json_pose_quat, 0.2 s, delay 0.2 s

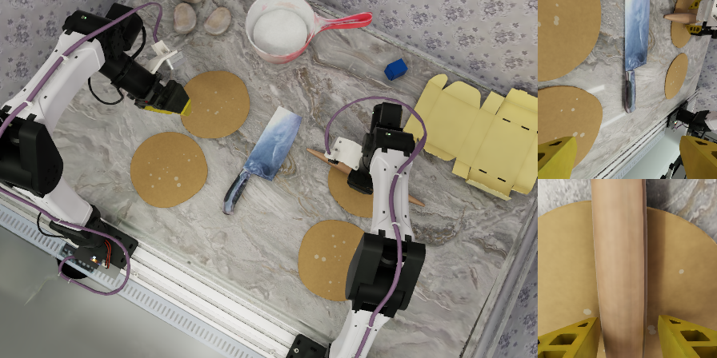R 416 -173 24, 1 0 -100, 100 3 1, 39. L 311 237 162, 2 -72 -70, 3 -70 72, 70. Camera 104 -94 1062, 18 10 -98, 48 -88 0
{"right": {"position": [0.416, -0.173, 0.024], "rotation": [0.004, 0.697, 0.717, 0.003], "gripper": 0.039}, "left": {"position": [0.311, 0.237, 0.162], "rotation": [0.389, 0.921, 0.017, 0.002], "gripper": 0.070}}

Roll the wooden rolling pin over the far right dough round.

{"right": {"position": [0.443, -0.175, 0.023], "rotation": [-0.001, 0.694, 0.720, -0.008], "gripper": 0.038}}
